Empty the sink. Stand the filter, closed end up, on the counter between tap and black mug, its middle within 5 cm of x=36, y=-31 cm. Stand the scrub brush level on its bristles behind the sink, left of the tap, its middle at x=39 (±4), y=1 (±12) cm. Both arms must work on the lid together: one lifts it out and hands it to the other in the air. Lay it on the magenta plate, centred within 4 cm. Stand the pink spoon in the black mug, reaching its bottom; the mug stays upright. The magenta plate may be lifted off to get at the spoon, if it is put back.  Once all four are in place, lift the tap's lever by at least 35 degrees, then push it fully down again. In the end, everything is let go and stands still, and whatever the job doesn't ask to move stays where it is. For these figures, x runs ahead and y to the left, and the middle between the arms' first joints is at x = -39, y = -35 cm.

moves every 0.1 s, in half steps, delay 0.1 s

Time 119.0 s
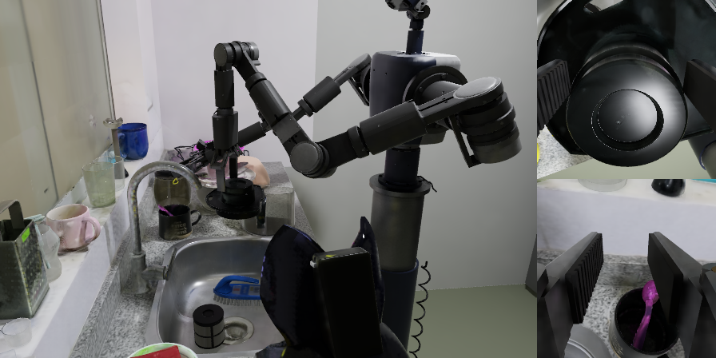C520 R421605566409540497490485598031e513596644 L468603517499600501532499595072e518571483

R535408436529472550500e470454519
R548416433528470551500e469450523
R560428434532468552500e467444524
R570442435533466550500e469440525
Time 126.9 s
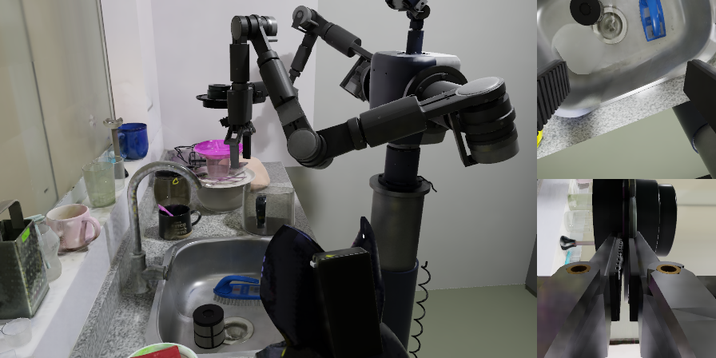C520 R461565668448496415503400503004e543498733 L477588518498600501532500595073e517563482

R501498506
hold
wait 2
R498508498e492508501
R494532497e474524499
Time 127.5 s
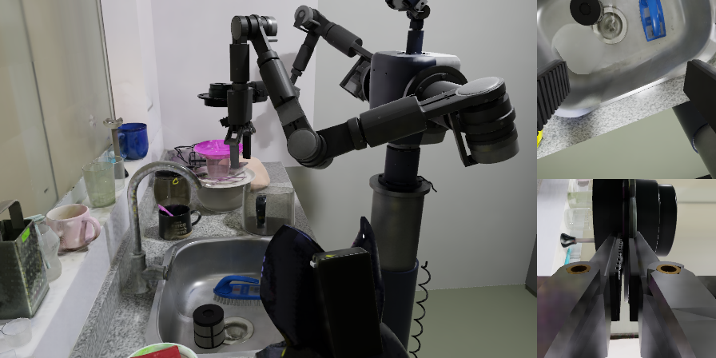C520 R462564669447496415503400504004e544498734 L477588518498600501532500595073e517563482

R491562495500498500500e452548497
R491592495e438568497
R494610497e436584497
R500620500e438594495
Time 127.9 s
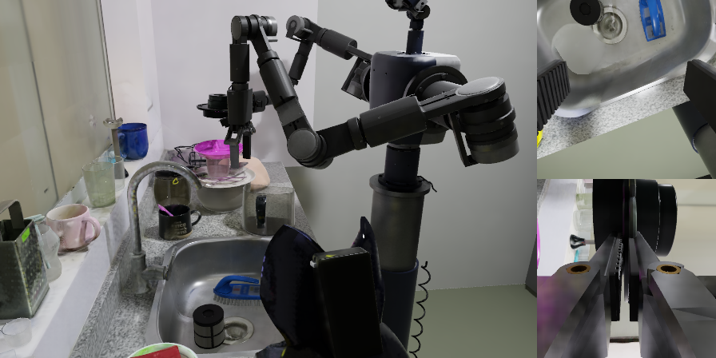C520 R460577668449495414504400504004e535508733 L477588518498600501532500595073e517563482

R508622503e448598496
R514614504e462594498
R513590506e476574499
R509556505e486548498
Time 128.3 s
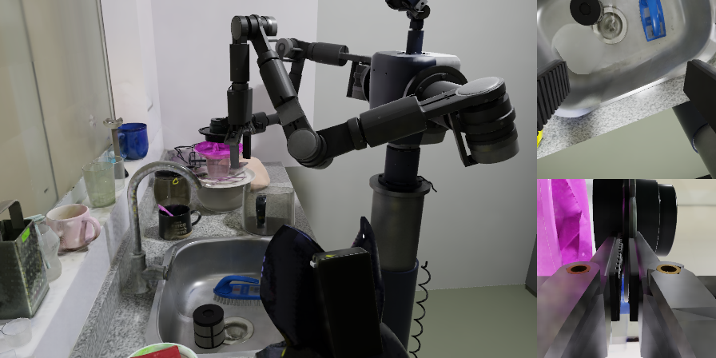C520 R461599669449495414503400504004e526525733 L477588518498600501532500595073e517563482

R506524503e494520499
R502506500
hold
hold
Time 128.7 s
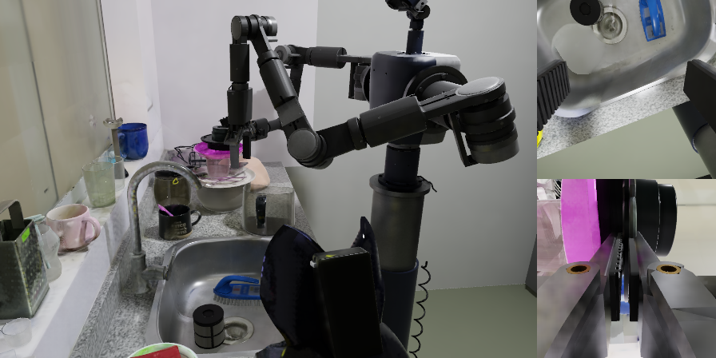C520 R462605669449496414502400504004e524531732 L477588518498600501532500595073e517563482

hold
R500508498e498508500
R499524494e492522497
R501528492e491524495
R502514496e494512497
R500504498
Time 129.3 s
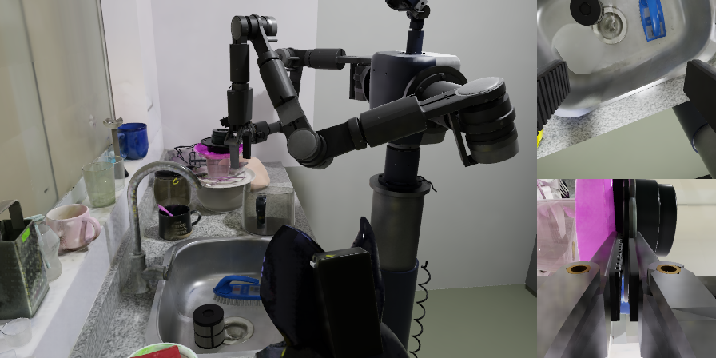C520 R462608669448495415503400504004e523534732 L477588518498600501532500595073e517563482

hold
hold
hold
R500500500500502500540
R500500500500502500540
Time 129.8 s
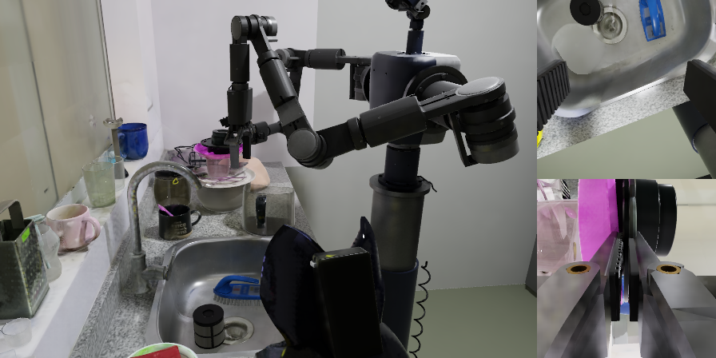C520 R462608668448495415503400504008e523534732 L477588518498600501532500595073e517563482

R500500500500500500539
R500500500500500500519
R500500500500500500507
hold
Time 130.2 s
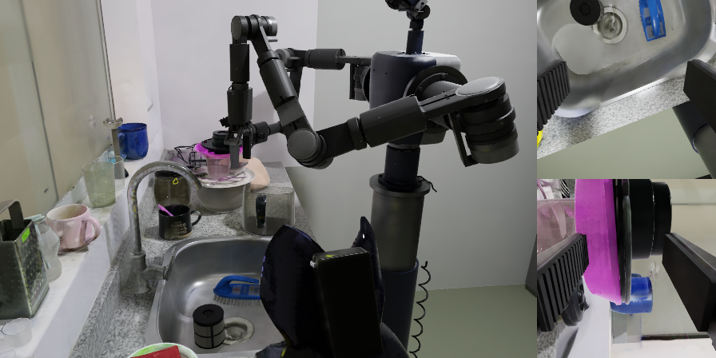C520 R462608668448495415503400504050e523534732 L477588518498600501532500595073e517563482

hold
hold
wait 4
R507500511
R514500522
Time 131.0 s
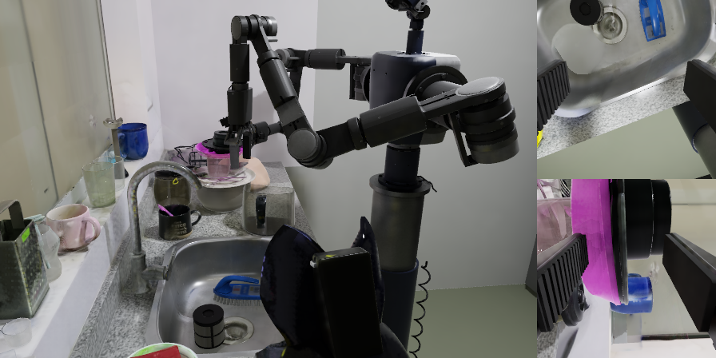C520 R462608668448495415503400504051e523534732 L477588518498600501532500595073e517563482

R513500524
R513500526
R514500522
R517486528
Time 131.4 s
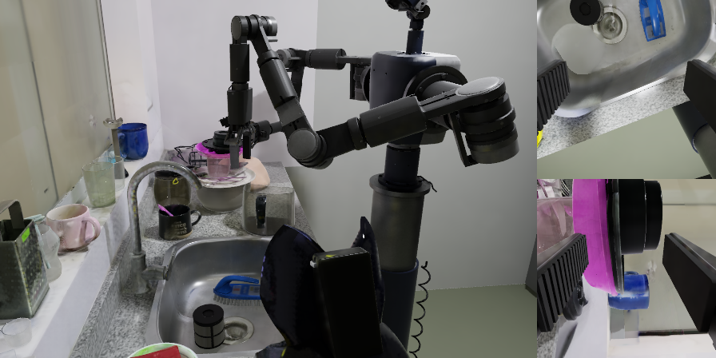C520 R465607673448495415503400504051e526534734 L477588518498600501532500595073e517563482

R522470539
R518456536
R515450528
R506468515
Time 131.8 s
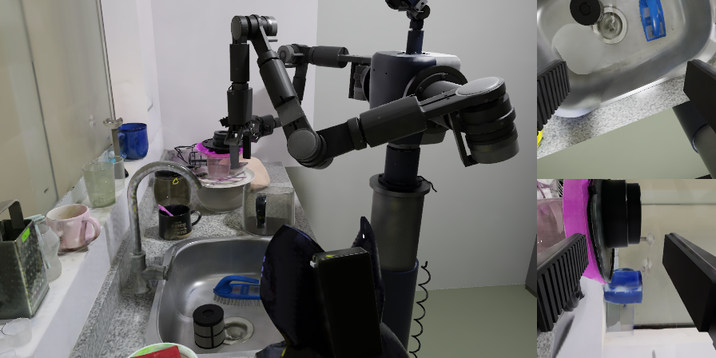C520 R469601680448495415503400504051e530529737 L477588518498600501532500595073e517563482

R499488506
hold
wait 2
L495512506502500500500e502510500
L488546521510498499500e508536499
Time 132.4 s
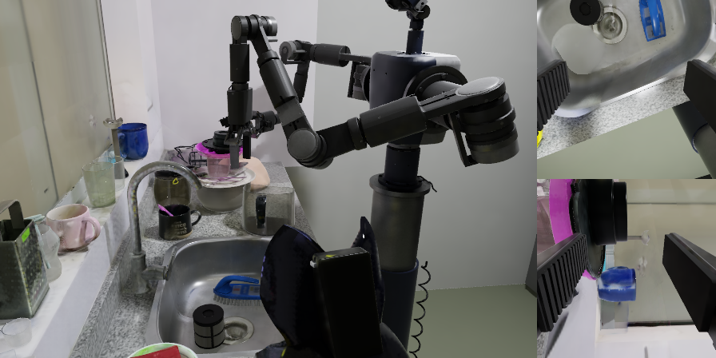C520 R469598681448495415503400504051e532526738 L477588518499600501531500595073e517565482

L478592538519496496500e518572498
L470634551525494495500e530602497
L469668557531490495500e547626497
L478692552531486495500e563640499
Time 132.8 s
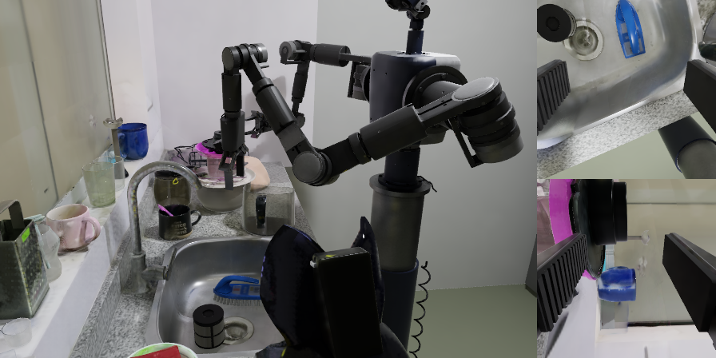C520 R469598681448495415503400504051e532526738 L471609528499599516528485595073e522580483

L487706543527484497500e578640501
L500708532523484496500e590634502
L512702521518484498500e598620505
L523686511512486501500e600604505
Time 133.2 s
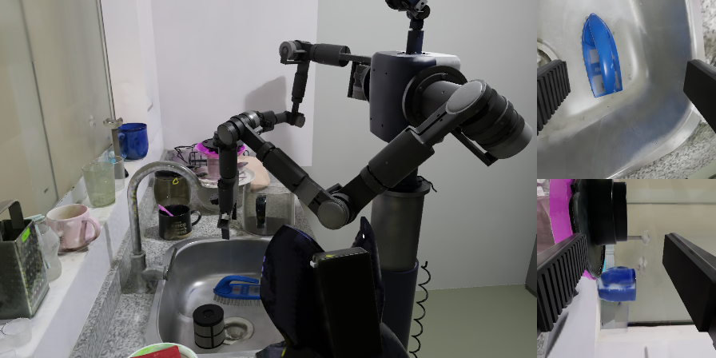C520 R469598681448495415503400504051e532526738 L466649537494594535518467593073e537606483

L532658504508488501500e590582504
L532620498506492499500e572558502
L527574497e546534503
L514530500e520514500
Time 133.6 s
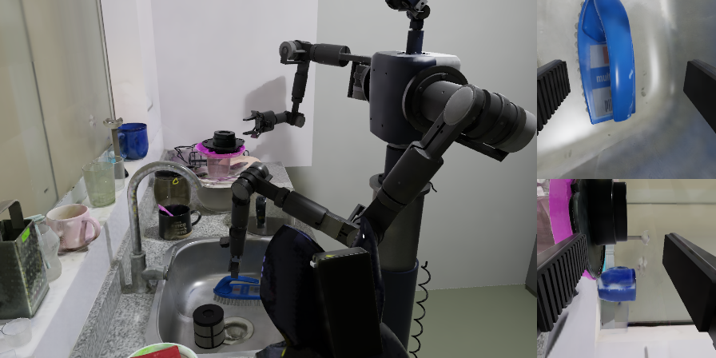C520 R469598681448495415503400504051e532526738 L471679538491591540512461592073e554622484

L504506500
hold
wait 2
L495526511500498502500e505502509
L488574531e510502521
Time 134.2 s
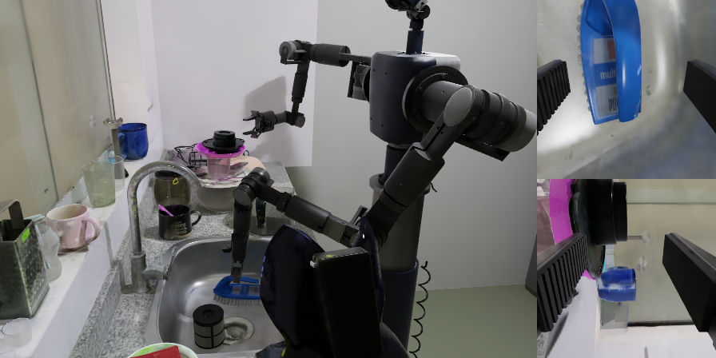C520 R469598681448495415503400504051e532526738 L471682537490591540511461592073e556623484

L496586536e507500525
L504546521e502500514
L503508506
hold
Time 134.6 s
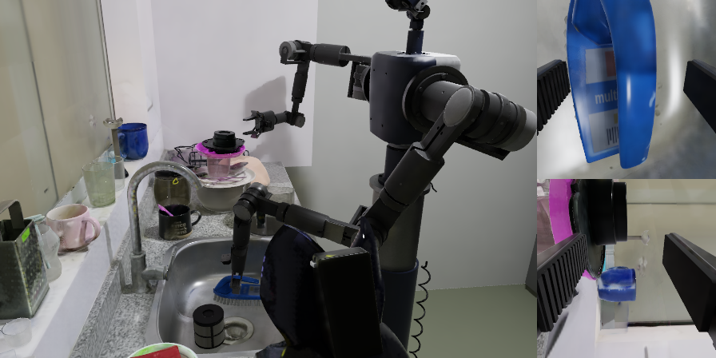C520 R469598681448495415503400504051e532526738 L470694542490591539510462592073e557624487

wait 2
L500500500500498500495
L500500500500498500495
L500498500500500500495
L500500500500500500490
